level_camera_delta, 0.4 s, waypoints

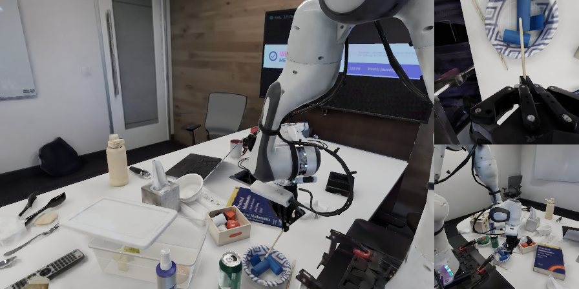R 241 525 668, 10 99 -7, -62 12 78, 5. Camera 646, 1 34 94, 100 -3 0

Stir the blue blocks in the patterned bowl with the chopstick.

R473466483528510469495
